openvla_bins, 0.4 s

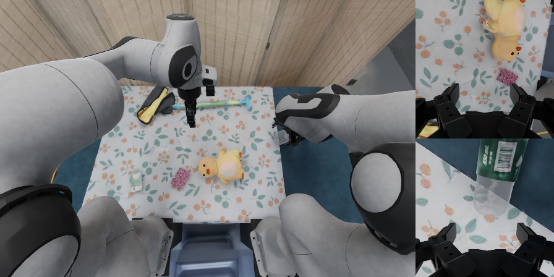R 326 -16 849, -20 36 91, 51 83 -22, 85. L -55 -79 695, 2 62 78, 3 78 -62, 72. Camera 873, -1 -39 -92

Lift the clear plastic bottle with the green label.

153 118 133 126 148 134 255 112 93 115 116 128 126 216
